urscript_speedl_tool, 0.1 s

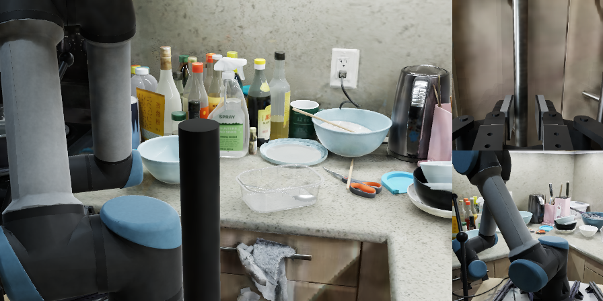R -310 706 1238, 10 56 83, -11 83 -55, 19. Camera 631, 0 37 93, 100 0 0

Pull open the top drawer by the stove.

speedl(in_tool([-0.003, 0.024, -0.040, -0.31, -0.10, 0.02]), a=5)
rq_move(199)
